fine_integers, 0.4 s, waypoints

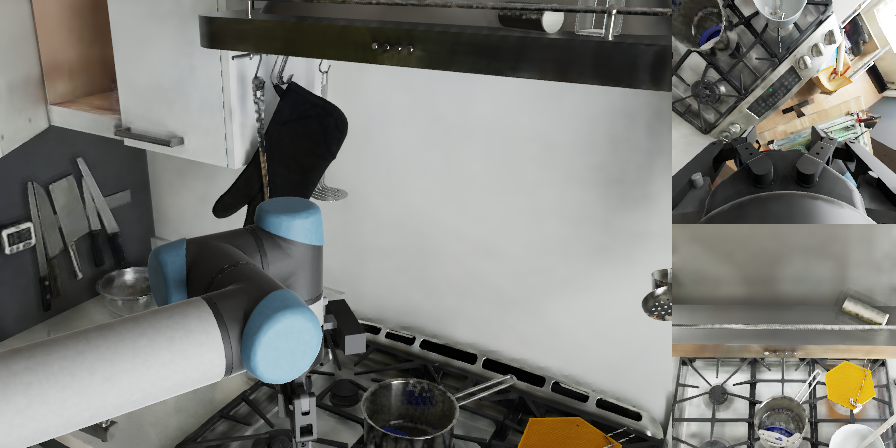R 327 -6 336, -2 -1 -100, -67 -74 2, 85. Camera -232 -429 897, 78 50 -37, 54 -84 0
32731,-605,33559,29210,-11177,-306,8495

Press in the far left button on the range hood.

33708,-377,36151,29380,-10679,1180,7300
